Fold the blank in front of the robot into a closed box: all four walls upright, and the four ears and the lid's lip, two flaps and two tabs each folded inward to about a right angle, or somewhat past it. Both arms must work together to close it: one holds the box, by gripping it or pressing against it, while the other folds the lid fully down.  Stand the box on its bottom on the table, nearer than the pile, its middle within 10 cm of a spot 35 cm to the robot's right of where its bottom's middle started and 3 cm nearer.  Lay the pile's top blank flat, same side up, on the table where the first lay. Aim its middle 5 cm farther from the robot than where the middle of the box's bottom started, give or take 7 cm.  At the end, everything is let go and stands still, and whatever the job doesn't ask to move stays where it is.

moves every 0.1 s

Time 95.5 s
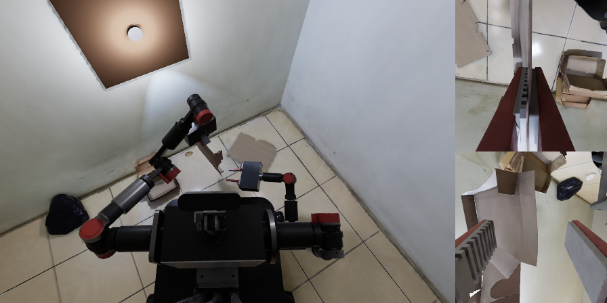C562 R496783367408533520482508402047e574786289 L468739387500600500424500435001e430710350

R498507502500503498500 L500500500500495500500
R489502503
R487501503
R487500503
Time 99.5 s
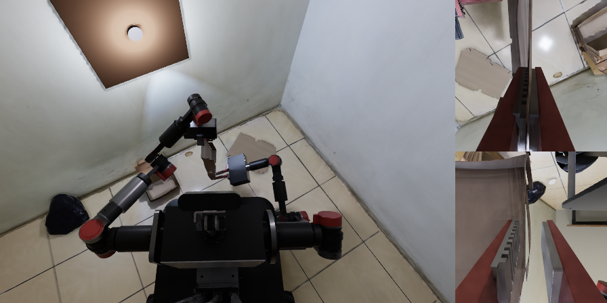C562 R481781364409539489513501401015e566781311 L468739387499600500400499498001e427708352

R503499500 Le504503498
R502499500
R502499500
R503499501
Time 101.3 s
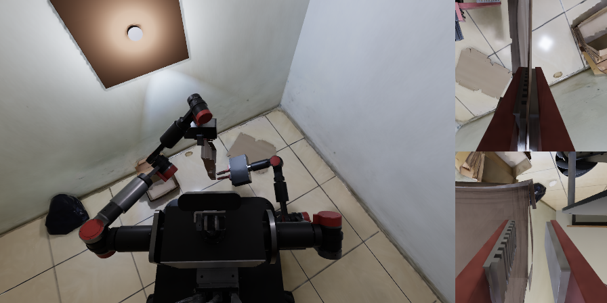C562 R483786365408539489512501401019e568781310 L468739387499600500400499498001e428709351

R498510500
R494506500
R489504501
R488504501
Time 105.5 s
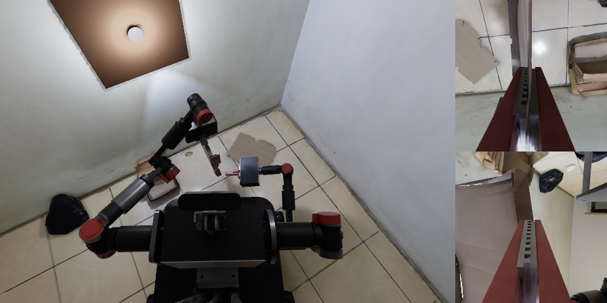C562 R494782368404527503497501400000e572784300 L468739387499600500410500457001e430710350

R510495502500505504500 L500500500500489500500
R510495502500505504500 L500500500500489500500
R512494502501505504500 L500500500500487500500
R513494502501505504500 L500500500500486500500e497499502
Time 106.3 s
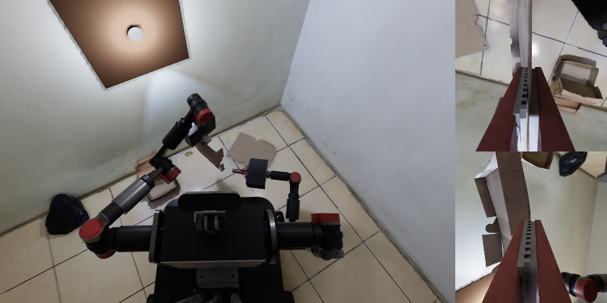C562 R502777370403516519481500402000e572786289 L468739387500600500434500425001e431710349

R489498492501505503500 L500500500500484500500
R489498492500504503500 L500500500500485500500
R490497493500504503500 L500500500500485500500
R489497492501505503500 L500500500500484500500e497499502
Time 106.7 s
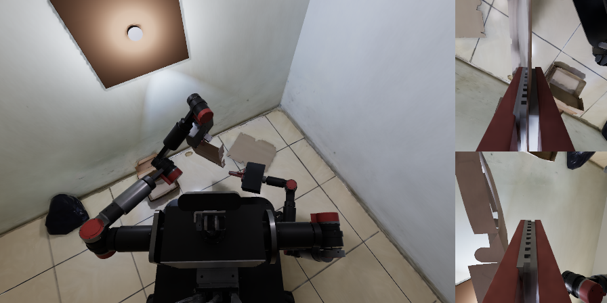C562 R498776367404511526474500403000e567785280 L468739386500600500454500411001e432711349

R489498492501505503500 L500500500500484500500e495499503
R490498492500504503500 L500500500500485500500
R489499498 L500500500500492500500
R487500503
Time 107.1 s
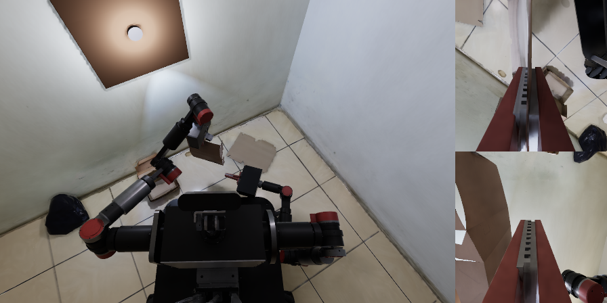C562 R493775364405508530470499405000e562784273 L467739387500600499470499405001e432711349

R487500505
R487500505
R487500505
R487499505 Le494498503
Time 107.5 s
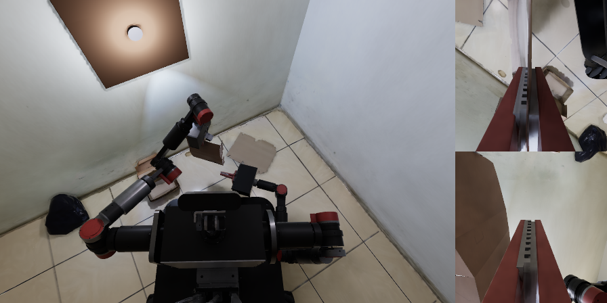C562 R487775366405508530470499405000e559783274 L467740386500600499469499405001e432711349

R492499503 Le494498504
R491500503
R488500505e489497503
R487500505
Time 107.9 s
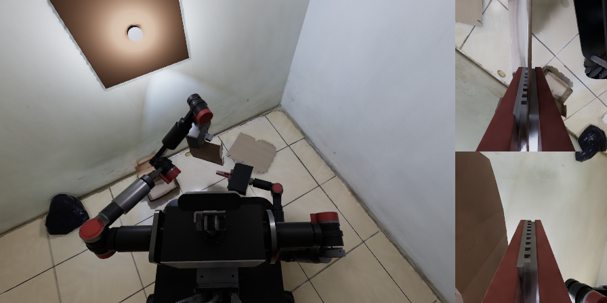C562 R482775367405508530470500405000e556782276 L467740386500600499469499405001e431710350

R487500505
R487499505
R487499504
R491500503
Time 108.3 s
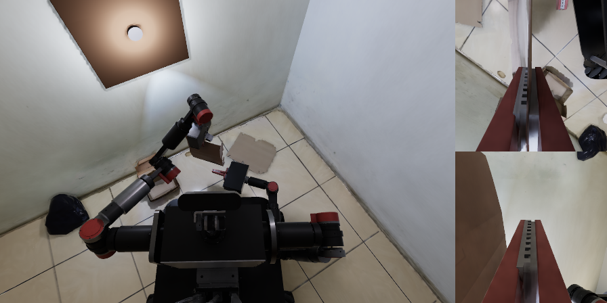C562 R477775369405508530470499405000e553782278 L467740386500600499469499405001e430710350

R499501507
R504503511
R505503512
R505503513 Le495498503
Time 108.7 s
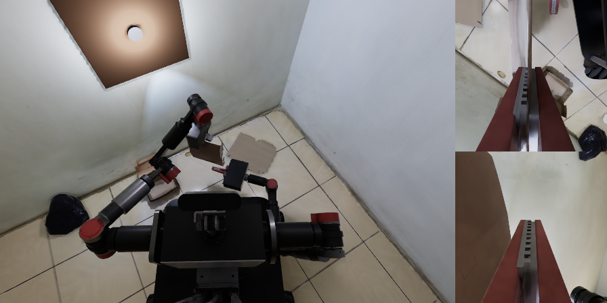C562 R477776374405508530470500405000e553782281 L468740386500600499469499405001e430710350

R505503513 Le495498503
R504502511
R504501511
R505500512
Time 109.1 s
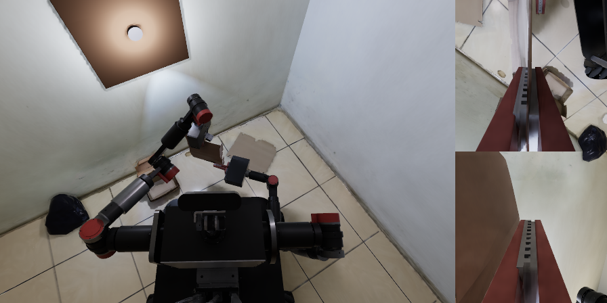C562 R479777379405508530470500405000e554782287 L467740386500600499469499405001e429710350

R505500513
R505500513
R505499513
R505499513
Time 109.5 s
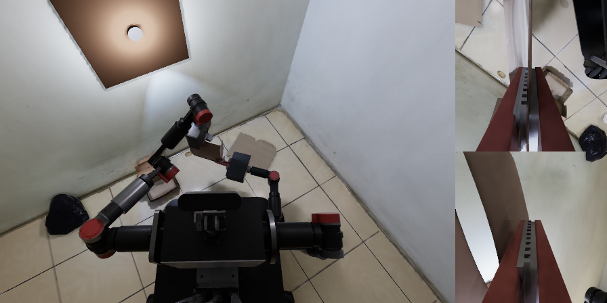C562 R481777385405508530470500405000e556782292 L467740386500600499469499405001e429710350

R504500511
R504498510
R504497512
R504496513
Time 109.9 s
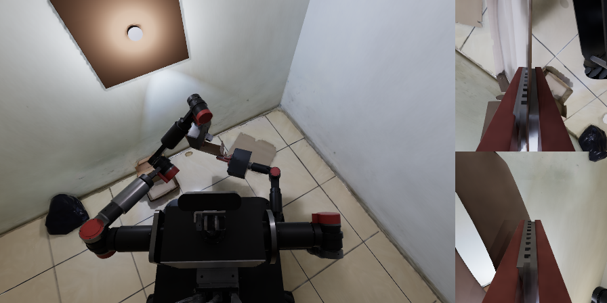C562 R482776390405508530470500405000e557782297 L467740386500600499469499405001e429710350

R505495512
R505496512
R505496513
R505496513
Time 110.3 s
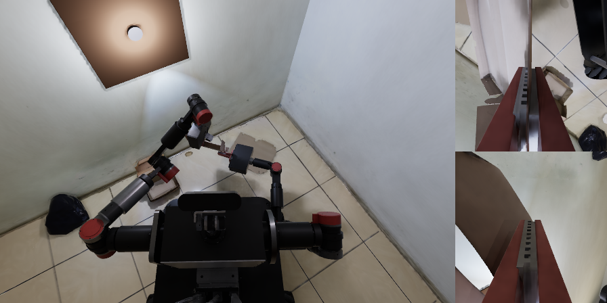C562 R484775395405508530470500405000e558781303 L467740386500600499469499405001e429710350

R505495512
R504493511
R504492511
R504493511
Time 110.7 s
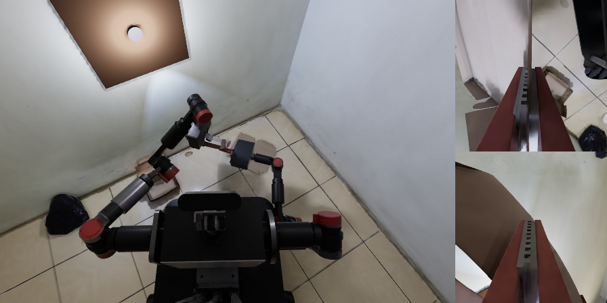C562 R486772400405508530470500405000e559779308 L467740386500600499469499405001e429710350

R504493511
R504492511
R504492511
R504492510
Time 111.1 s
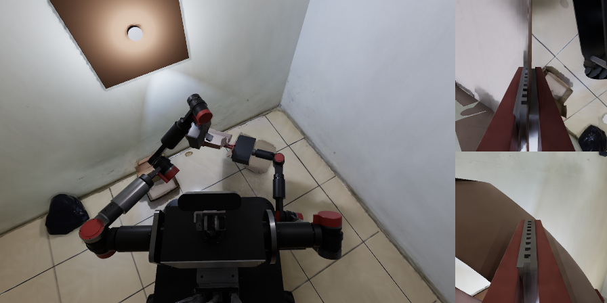C562 R487768405405508530470500405000e560778313 L467740386500600499469499405001e429710350

R504490509
R503489508
R503490509
R503490509
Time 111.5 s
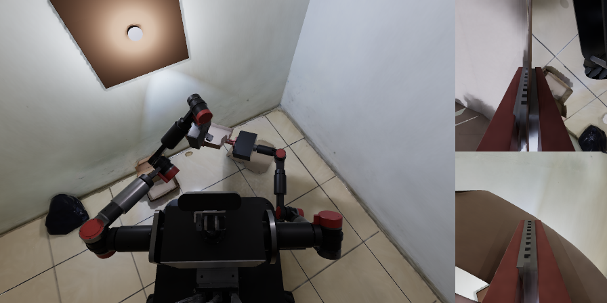C562 R489764409405508530470500405000e561776318 L467740386500600499469499405001e429710350

R504490509
R503490508
R503489507
R502488506
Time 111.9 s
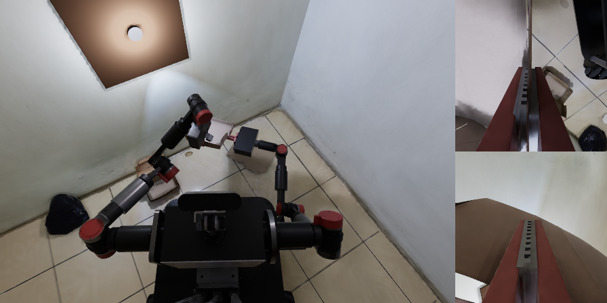C562 R490759412405508530470500405000e562774322 L468740386500600499469499405001e429710350

R502487506e497494508
R502487506
R503488507
R502488506
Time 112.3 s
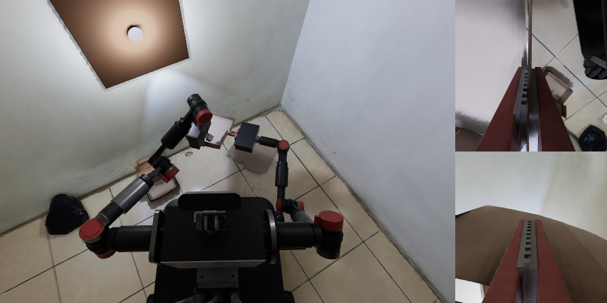C562 R491754415405508530470500405000e561772325 L468740386500600499469499405001e429710350

R501492504
R501492503
R502488503
R502487503
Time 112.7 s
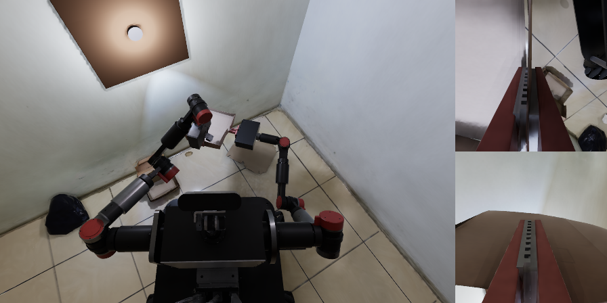C562 R491750416405508530470499405000e561770328 L468740386500600499469499405001e429710350

R501487503
R501486503
R501491502
R500491500
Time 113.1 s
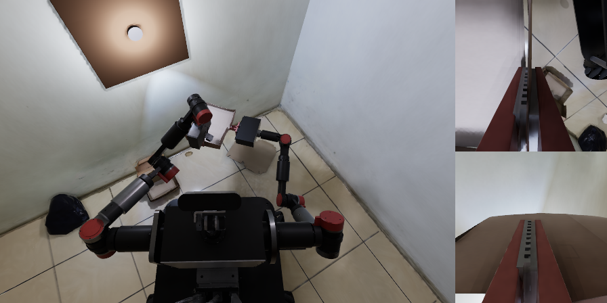C562 R491745417405508530470500405000e562768330 L468740386500600499469499405001e429710350

R500489499
R500489499
R499490499
R499490499
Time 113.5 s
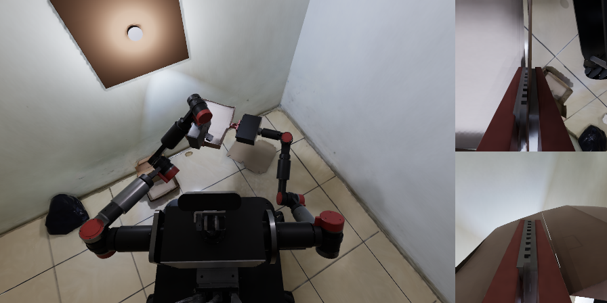C562 R492740417405508531469499405000e561767331 L468740386500600499469499405001e429710350

R500492500
R499495498
R498496495
R498497494
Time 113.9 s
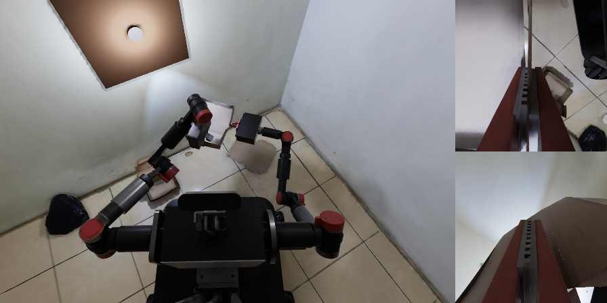C562 R492737416405508531469500405000e561767332 L468740386500600499469499405001e429710350

R498498495
R498498496
R499498496
R499498497
